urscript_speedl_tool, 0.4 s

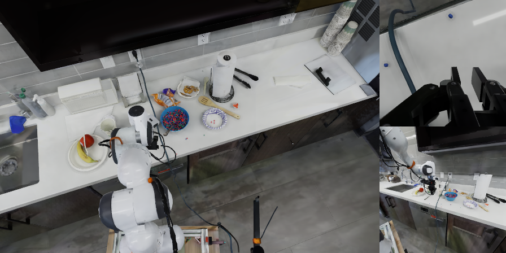R -230 1252 546, 1 100 -3, -100 1 3, 21. Camera 1360, 0 88 47, 100 0 0

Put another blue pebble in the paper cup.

speedl(in_tool([0.084, -0.013, 0.076, 0.00, 0.00, -0.12]), a=5)
rq_move(194)
